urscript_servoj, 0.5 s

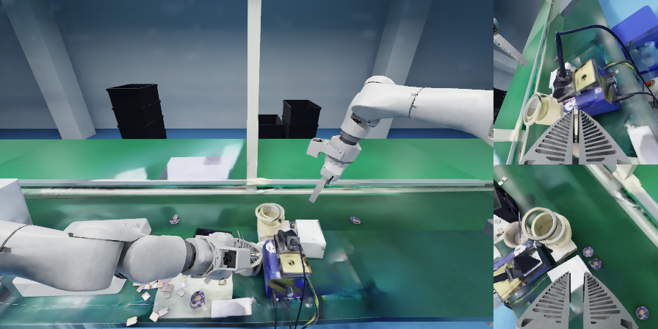R joints 26 -48 -95 -84 43 -65 54, 470 -220 218, 15 22 -96, 82 -57 0, 23. L joints -17 77 128 -153 -12 36 3, 272 4 157, 51 -60 -62, -75 5 -66, 6. Base. Camera -123 27 652, 89 0 -46, 0 -100 0
servoj([0.4514, -0.8416, -1.6512, -1.4646, 0.7477, -1.1429, 0.9372]) # right
rq_move(205) # right
servoj([-0.3004, 1.3377, 2.2317, -2.6755, -0.2075, 0.6320, 0.0604]) # left
rq_move(242) # left
set_base([0.000, 0.000, 0.0000])

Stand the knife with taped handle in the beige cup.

servoj([-0.2534, 1.3556, 2.1999, -2.6009, -0.5430, 0.4682, 0.2859]) # left
rq_move(250) # left
set_base([0.000, 0.000, 0.0006])
